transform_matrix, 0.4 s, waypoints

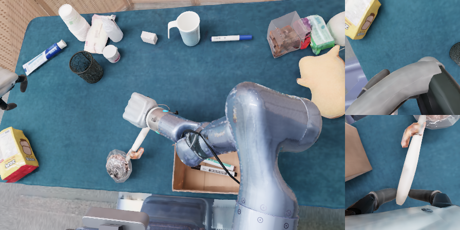R 341 37 119, -20 -5 -98, 32 94 -12, 17, tips -11 101 111, -31 118 141, -34 76 91, -46 75 79, -60 76 58. L 363 405 239, -9 3 -100, 97 -24 -10, 38, tips 3 93 118, 20 133 139, 25 79 87, 42 76 78, 55 79 64. Camera 161 -191 859, 27 21 -94, 11 -98 -18
right matrix: -0.925 0.323 -0.200 0.341 0.340 0.939 -0.055 0.037 0.170 -0.119 -0.978 0.119; gripper: 0.017; thumb: -0.011 0.101 0.111; index: -0.031 0.118 0.141; middle: -0.034 0.076 0.091; ring: -0.046 0.075 0.079; little: -0.060 0.076 0.058
left matrix: 0.242 0.966 -0.094 0.363 0.970 -0.241 0.030 0.405 0.007 -0.099 -0.995 0.239; gripper: 0.038; thumb: 0.003 0.093 0.118; index: 0.020 0.133 0.139; middle: 0.025 0.079 0.087; ring: 0.042 0.076 0.078; little: 0.055 0.079 0.064

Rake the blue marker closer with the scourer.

right matrix: -0.922 0.334 -0.197 0.344 0.350 0.935 -0.050 0.037 0.167 -0.115 -0.979 0.120; gripper: 0.000; thumb: -0.011 0.100 0.111
left matrix: 0.242 0.966 -0.094 0.363 0.970 -0.240 0.031 0.405 0.007 -0.098 -0.995 0.239; gripper: 0.044; thumb: 0.002 0.094 0.117; index: 0.020 0.132 0.139
